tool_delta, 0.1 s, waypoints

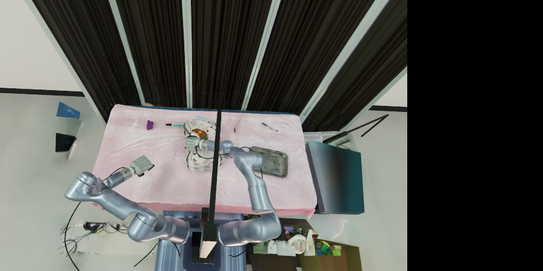R -14 1223 660, 26 91 31, -96 28 0, 82, tips -26 75 136, -36 147 140, -40 79 98, -50 82 79, -68 78 74. L -294 1228 484, 0 100 0, 74 0 68, 26, tips -10 92 115, 6 118 140, 15 78 86, 28 81 72, 46 79 68. Camera 1382, 2 86 51, 100 -3 0

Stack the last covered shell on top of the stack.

R500500506500501501482t500499501 L500499500500500500504t500501499i500499500m500500500r500500500
